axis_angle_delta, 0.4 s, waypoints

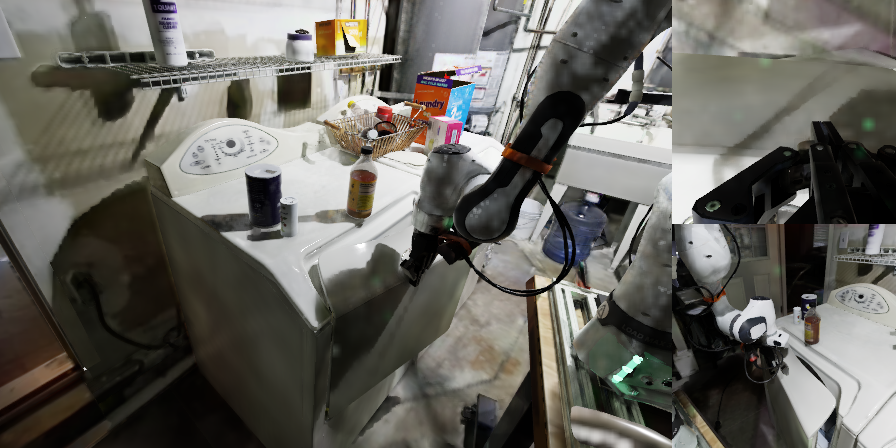R 413 -10 -97, 3 -2 -100, 39 92 -1, 0. Camera 349 637 435, 34 -78 -53, -90 -43 5

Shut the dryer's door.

position: 3.4 -0.9 -0.6; rotation: 0.06 0.01 1.00 5.6; gripper: 0.0
